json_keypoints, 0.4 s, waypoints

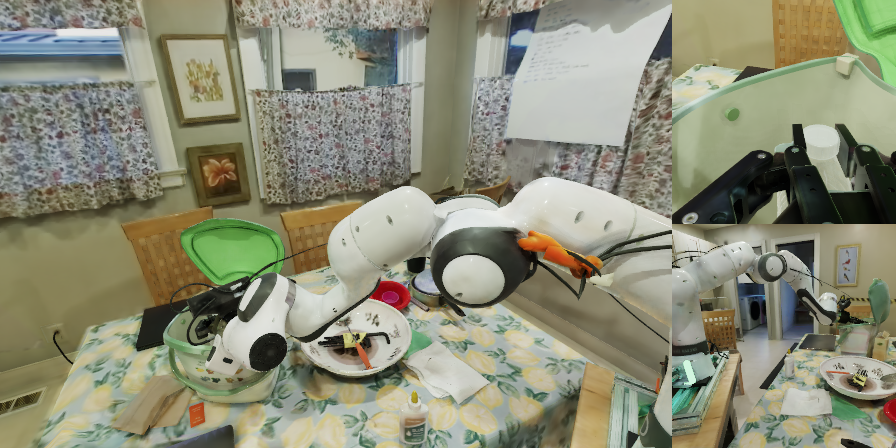R 887 247 204, 94 -18 -30, -18 -98 0, 27. Camera 161 560 711, 63 -69 -36, -76 -65 -6
{"arm": {"points": [774.8, 268.7, 239.5, 891.6, 270.7, 203.5, 882.9, 224.2, 203.7]}}

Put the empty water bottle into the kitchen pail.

{"arm": {"points": [776.6, 268.8, 240.3, 891.2, 259.1, 204.9, 887.8, 239.3, 204.9]}}
